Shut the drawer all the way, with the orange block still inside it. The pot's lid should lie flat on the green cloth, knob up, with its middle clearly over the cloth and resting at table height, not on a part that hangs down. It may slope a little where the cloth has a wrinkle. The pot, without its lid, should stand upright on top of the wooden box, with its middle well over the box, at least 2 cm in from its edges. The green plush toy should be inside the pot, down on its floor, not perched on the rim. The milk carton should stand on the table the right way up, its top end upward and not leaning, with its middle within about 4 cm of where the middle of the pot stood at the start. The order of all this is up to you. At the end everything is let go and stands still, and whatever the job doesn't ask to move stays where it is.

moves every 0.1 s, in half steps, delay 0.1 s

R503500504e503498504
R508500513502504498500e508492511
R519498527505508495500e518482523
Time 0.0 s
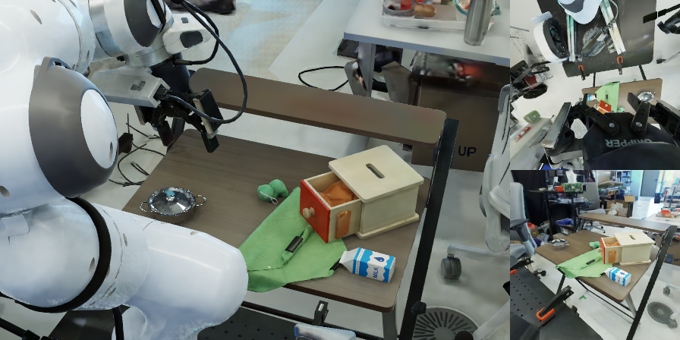C537 R477683513528596497420525554089e446601397

R532498547509514492500e531470541
R542500568513518492500e545458561
R549504589515522491500e559448583
R554512607517526491500e568442606
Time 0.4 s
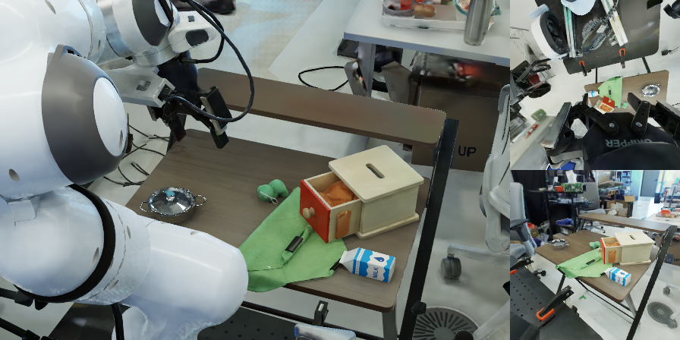C537 R483683518532595500425526560089e448598401

R559522622519528491500e576442625
R563536633521530490500e579446643
R564550643521530490500e581454659
R565566647523530490500e579466669
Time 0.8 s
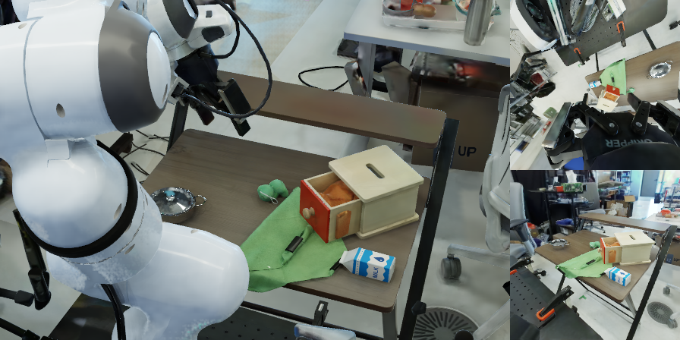C537 R492685533539592505435523572089e457591414

R565582649525528492500e576480678
R563598648525526492500e571494683
R560612640525524494500e563510684
R556624631523522494500e555524681
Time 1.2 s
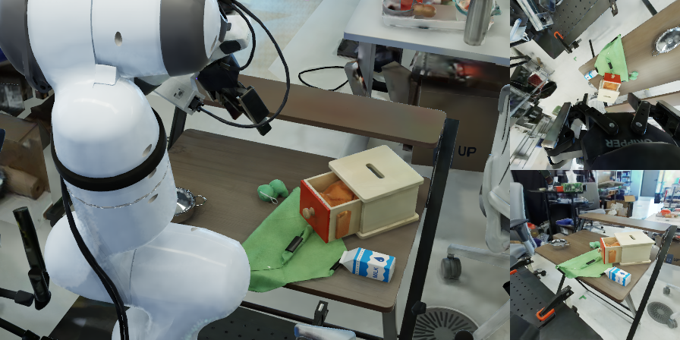C537 R503697551545589511446516583089e467588436

R550632619522520496500e546536677
R544638606520516497500e538548666
R538638591520512499500e530556655
R531634576518510499500e521560640
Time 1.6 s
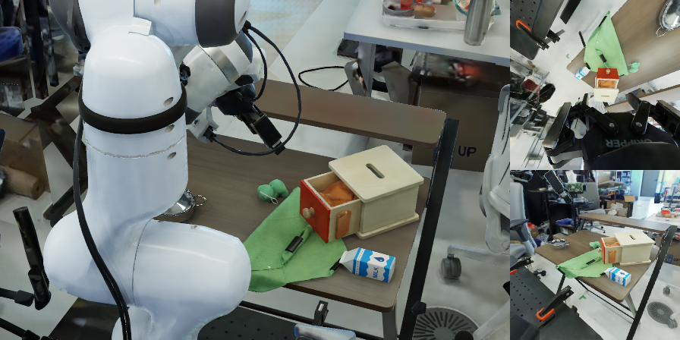C537 R510716565548586516454508589089e474592459

R526626560514508500500e515560623
R520612549512506500500e510558606
R517594540510504500500e506552586
R513572532508502501500e503544566
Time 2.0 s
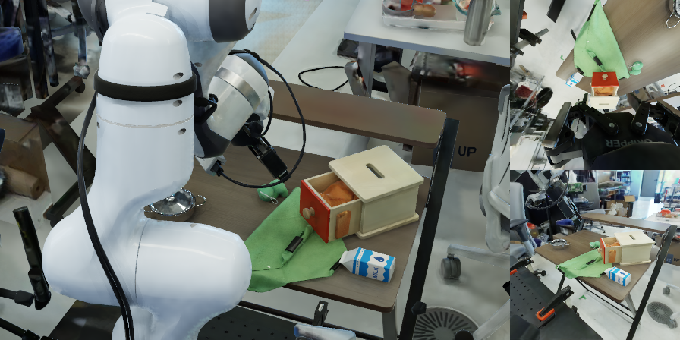C537 R513735571548585519458503591089e477599476

R511548527506500501500e500532547
R506524523e499520529
R504506522
R503498518
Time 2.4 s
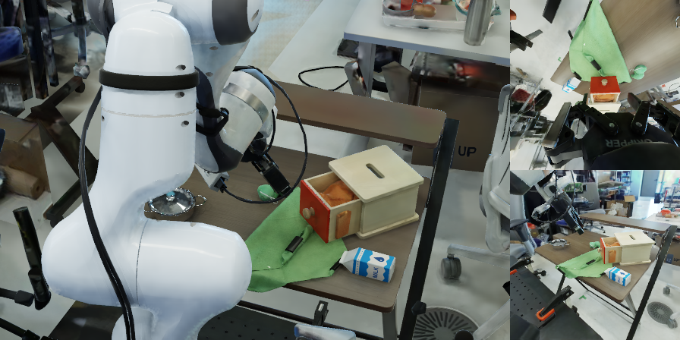C537 R514743573548586520458502591089e477604482

R503496516
R504498513
R504498512
R502500510
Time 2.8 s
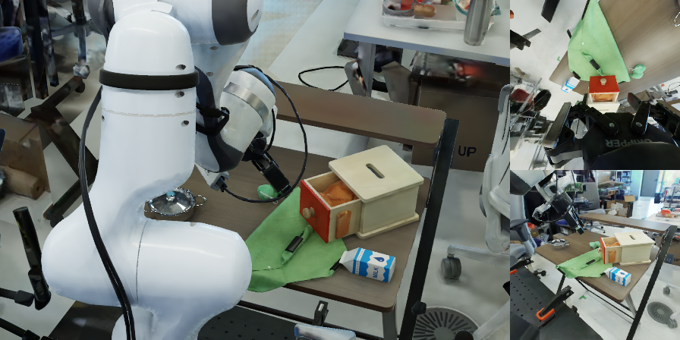C537 R514743574548585521458501591089e477604483

R501502508
R501502504
hold
hold
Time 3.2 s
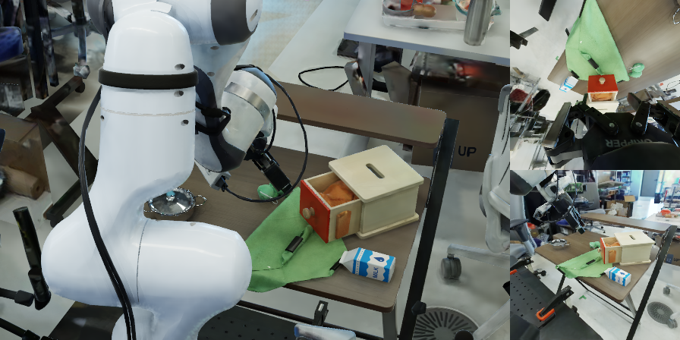C537 R515743575548585522458500591089e477604483

hold
hold
R507524503500500498492
R513550506502498498492
R518574509501496496486
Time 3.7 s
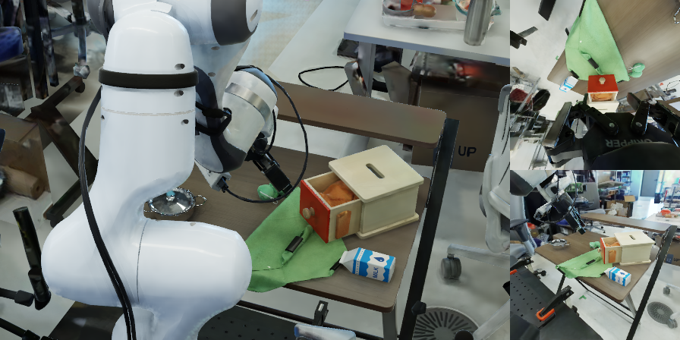C537 R515744575548585522458500591084e477605485

R520588511501496496493
R523592514501496496485
R522592521503496495491
R529588526503496495485
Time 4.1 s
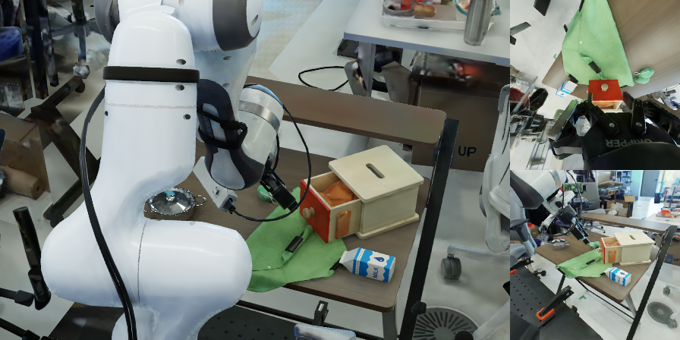C537 R518756575550583524456501590068e477612492

R533584529503496495493
R544574535502496498494
R553564540
R556542541
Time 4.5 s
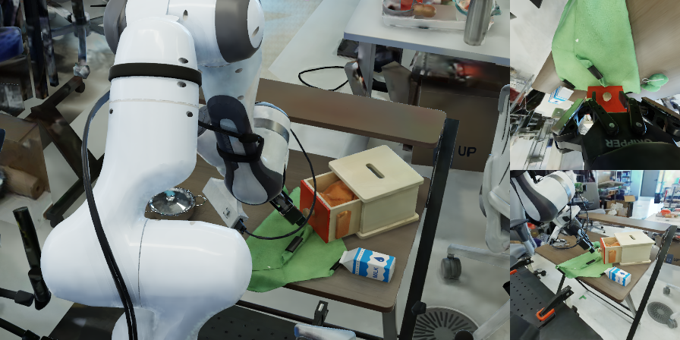C537 R523767577552582525454501589056e478621500

R553524540
R553512536
R550504532
R550504530
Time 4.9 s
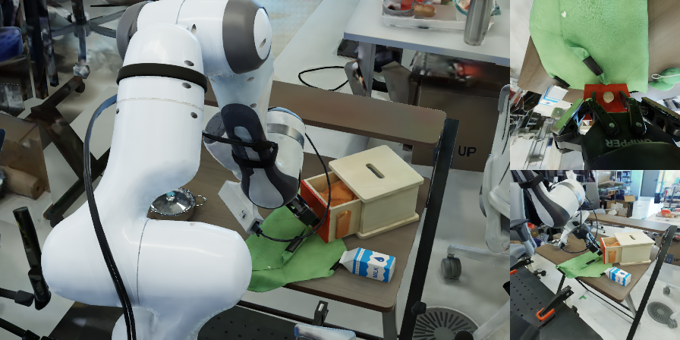C537 R531771582552581526454500589056e481628504

R549504528
R549504528
R549506528
R534506523
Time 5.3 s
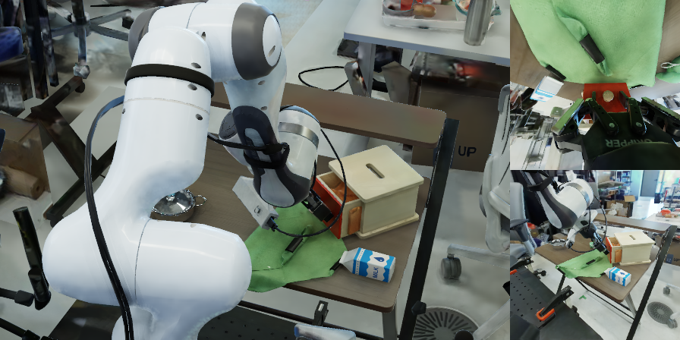C537 R538771586552581527454500589056e484630505

R532506521
R528506520
R525506518
R519506515
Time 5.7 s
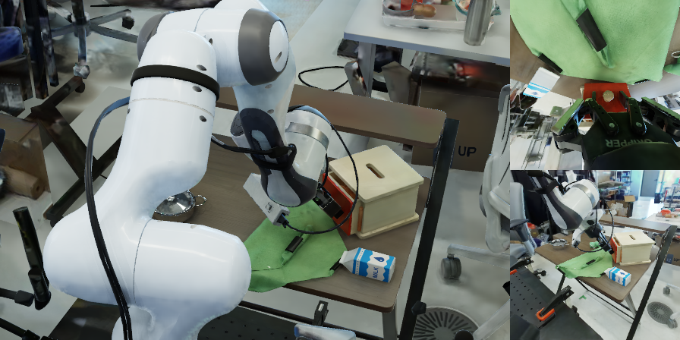C537 R543771588553581527454501589056e487633505

R516506513
R514506512
R516506513
R518506513
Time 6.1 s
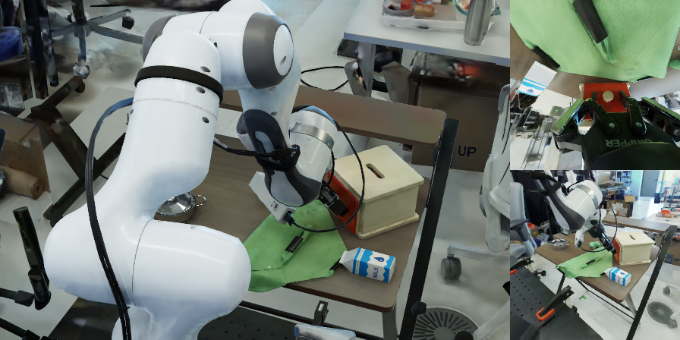C537 R546771590553581527454501589056e488634506

R518506513
R516506512
R510506509
R505504505
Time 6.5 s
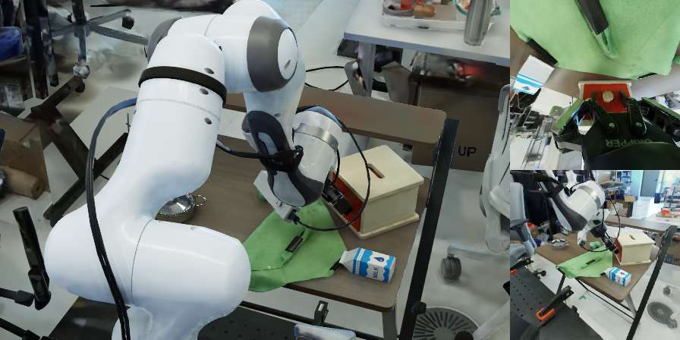C537 R548771591553581527454501589056e490635506

R503504504
R503504504
R503504504
R502502502
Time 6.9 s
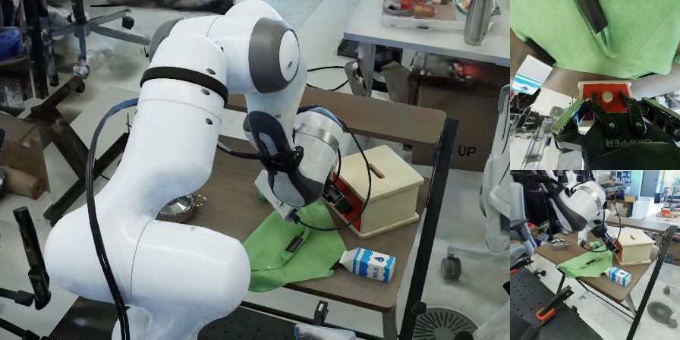C537 R548771592552581527454500589056e491636506

hold
hold
hold
hold
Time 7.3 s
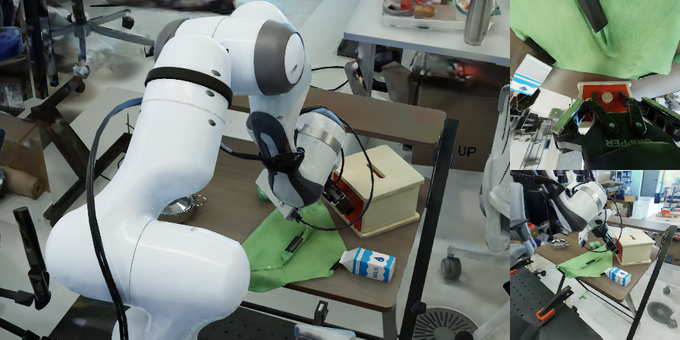C537 R549772592551582526454500589056e492636505

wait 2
R478486489
R456472479
R434458468
R416446457
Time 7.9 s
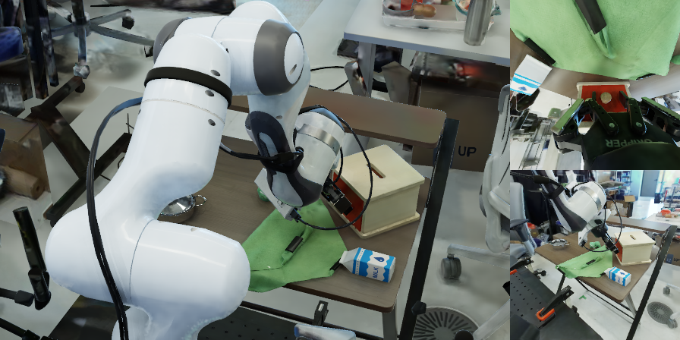C537 R547771592550582527453500588056e491635505

R407442455498500500500
R407442453496496501500
R408450459490486502500
R409458463485478505500
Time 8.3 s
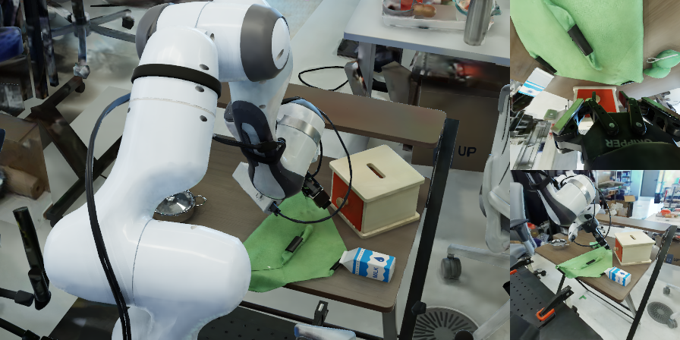C537 R534766591547584528449499586056e487629503

R408464469481472505494
R407470475479470508494
R405474477477468508493
R407478479477468508500
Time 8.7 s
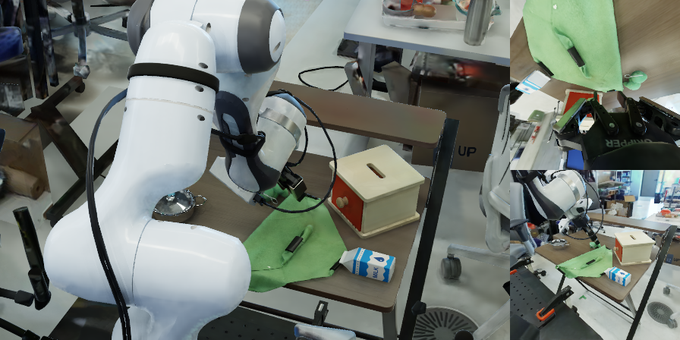C537 R520763592539587529436503577050e485624500

R409482477477468508495
R411484476477468506500
R411486476477468506495
R409488477475468506500
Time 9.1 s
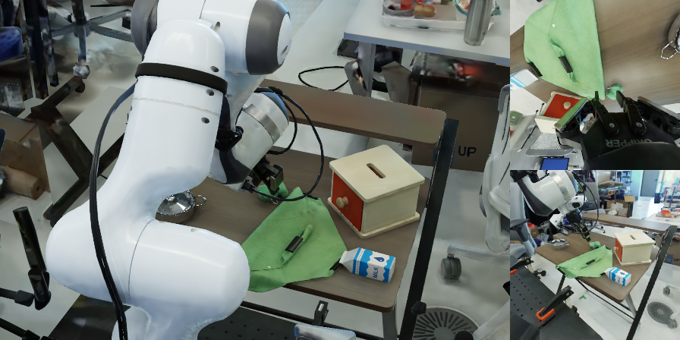C537 R506762594528592528423504564045e487622499

R409490479475466506500
R409492479475466506500
R412496480476466504500
R412500484476466504500
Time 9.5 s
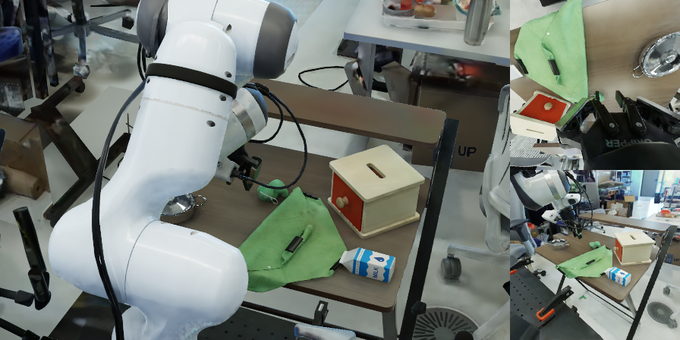C537 R491761596518596523413505548043e489622498

R411506489477466506500
R412512492475466506500
R412518496475466506500
R411522501475466506500
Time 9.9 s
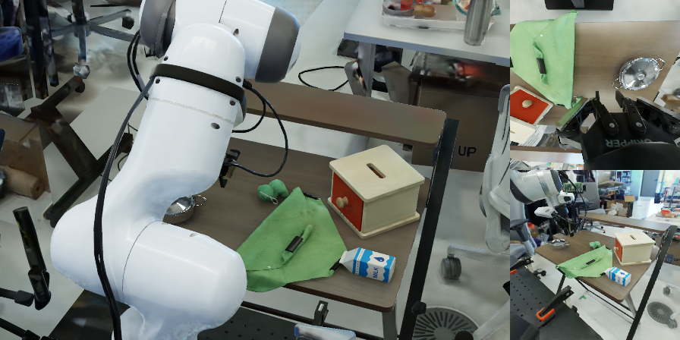C537 R477760596510598517405505531043e490623498

R437520498482478503500
R443520497482480503500
R448520494482480503500
R448518494482480503500
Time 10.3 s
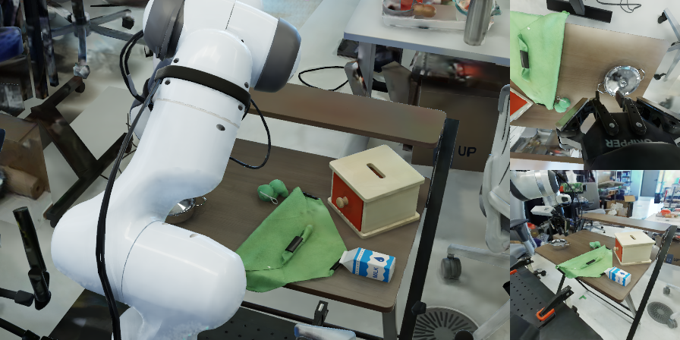C537 R467762598505599511402503517043e490627501

R460516492486486502500
R466514491486488500500
R470514489486490500500
R472512488488490498500
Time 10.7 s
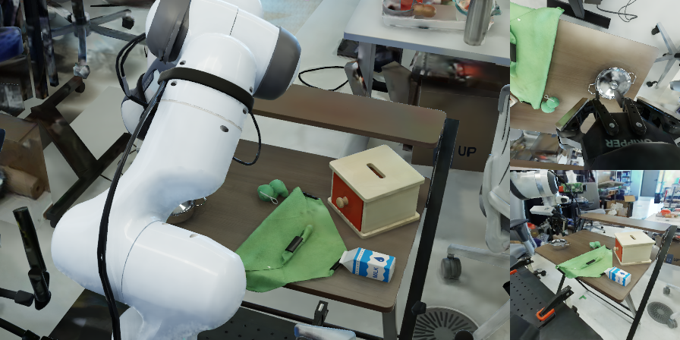C537 R461763599501600507400500509043e491630503

R472510488488490498500
R473510486488492498500
R475510486488492498500
R475510486488492498500
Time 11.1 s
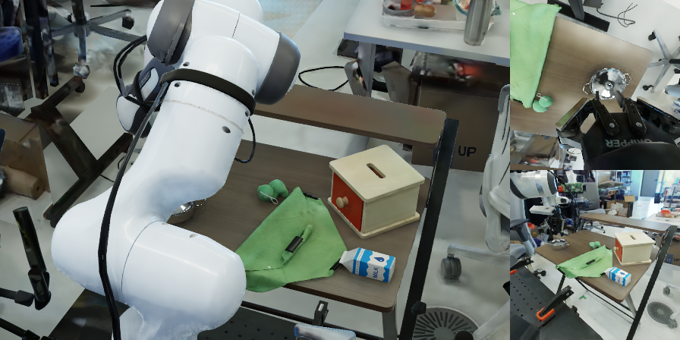C537 R457764600499600505400499504043e491632504

R477510486489494498500
R481510485489496496500
R487508484491498495500
R491508483491498495500
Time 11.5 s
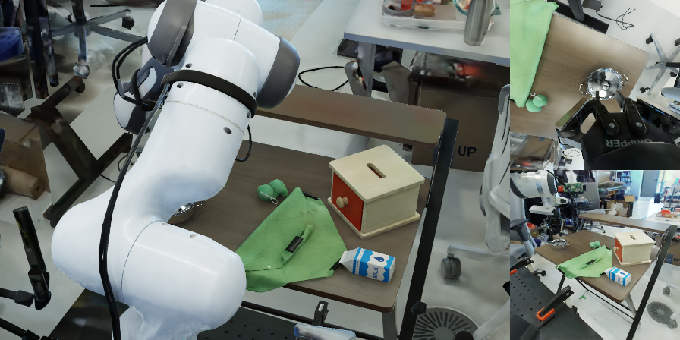C537 R455764600497600503400497501043e491634505

R493506483491498495500
R493506481491500493500
R493506481493500493500
R491504485495500495500
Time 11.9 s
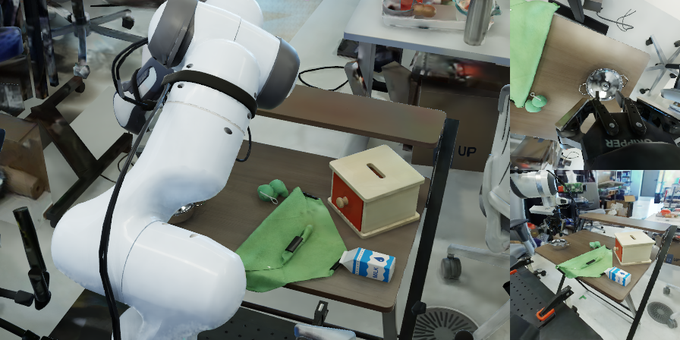C537 R455765599498600502400498500043e491634505

R494502491
R499500494
R504500497
R506500499
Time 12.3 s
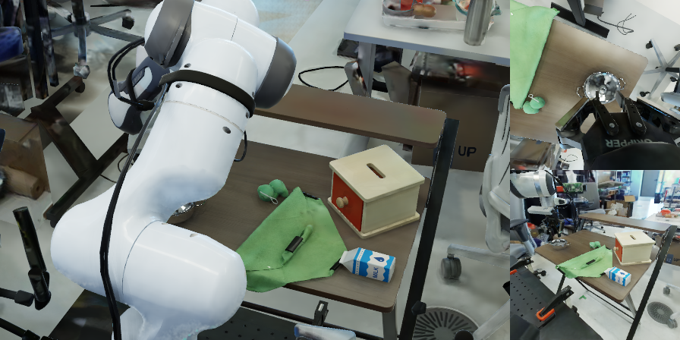C537 R453765598499600500400499499043e489634505

R506500501
R506498501
R504498501
hold
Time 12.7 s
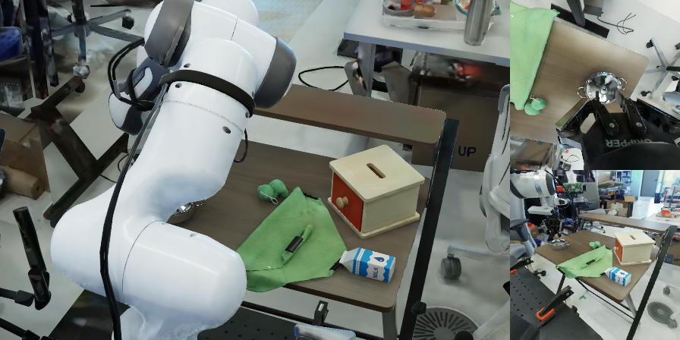C537 R454765598499600500400499501043e489634505

hold
hold
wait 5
R502526502
R503552504
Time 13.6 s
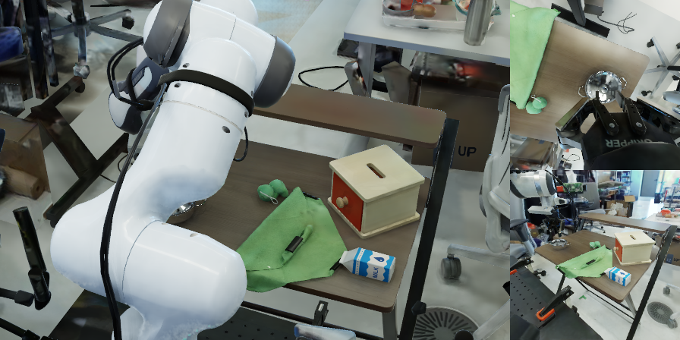C537 R454765598500600500400500501043e489634506

R501562506
R495564509
R492556515
R491546518
